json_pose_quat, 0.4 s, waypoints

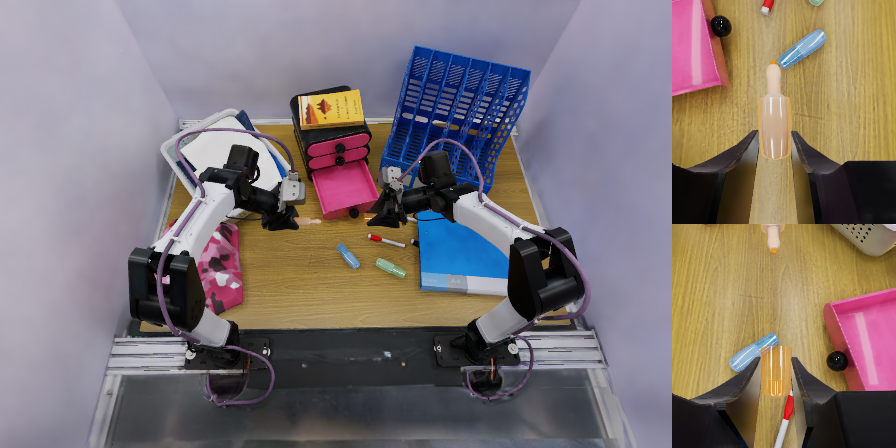R 296 -50 157, -1 94 -34, 100 2 2, 23. L 287 135 159, 3 -80 -60, -100 -2 -2, 25. Camera -164 42 953, 48 -1 -87, -1 -100 0
{"right": {"position": [0.296, -0.050, 0.157], "rotation": [0.404, -0.571, -0.587, -0.407], "gripper": 0.023}, "left": {"position": [0.287, 0.135, 0.159], "rotation": [0.306, 0.635, -0.628, 0.329], "gripper": 0.025}}

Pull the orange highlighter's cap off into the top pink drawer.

{"right": {"position": [0.243, -0.099, 0.177], "rotation": [0.414, -0.571, -0.585, -0.400], "gripper": 0.000}, "left": {"position": [0.336, 0.057, 0.166], "rotation": [0.270, 0.657, -0.533, 0.460], "gripper": 0.000}}
